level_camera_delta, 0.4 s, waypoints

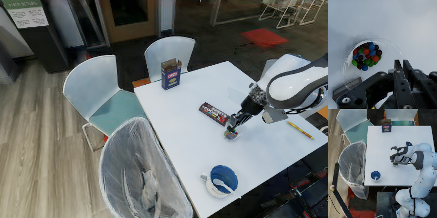R 306 579 394, -34 93 -15, -84 -37 -41, 9. Camera 672, 1 76 65, 100 -2 0

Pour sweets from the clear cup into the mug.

R505501505491500515500
